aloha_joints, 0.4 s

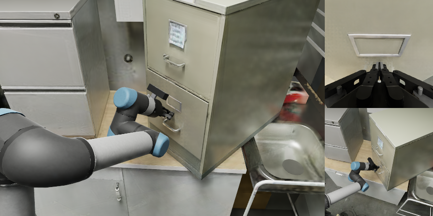R joints -211 -73 106 -171 -102 10, 644 -289 292, 53 -55 -65, -72 -69 1, 1. Camera -208 -288 976, 79 3 -61, 4 -100 0
[-3.684, -1.282, 1.842, -2.982, -1.772, 0.167, 0.01]

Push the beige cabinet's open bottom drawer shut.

[-3.679, -1.330, 1.863, -2.961, -1.772, 0.210, 0.01]
